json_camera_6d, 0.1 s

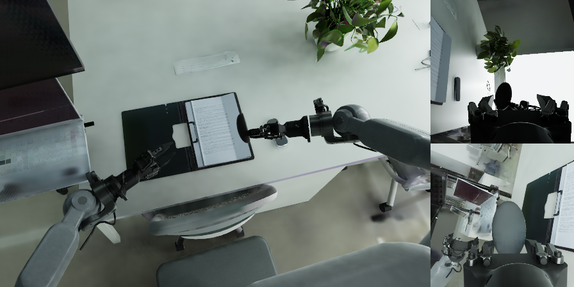R 97 -26 946, -94 11 32, 33 9 94, 54. L -127 17 876, 78 -56 27, 3 -39 -92, 77. Camera 1092, 0 -43 -90
{"right": {"position": [0.097, -0.026, 0.946], "rotation": [-0.078, -0.989, 0.127, 0.327, 0.095, 0.940], "gripper": 0.054}, "left": {"position": [-0.127, 0.017, 0.876], "rotation": [-0.621, -0.728, 0.289, 0.031, -0.392, -0.919], "gripper": 0.077}}

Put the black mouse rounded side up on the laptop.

{"right": {"position": [0.036, -0.013, 0.925], "rotation": [0.007, -0.979, 0.202, 0.223, 0.199, 0.954], "gripper": 0.014}, "left": {"position": [-0.128, 0.007, 0.881], "rotation": [-0.601, -0.747, 0.285, 0.042, -0.385, -0.922], "gripper": 0.078}}
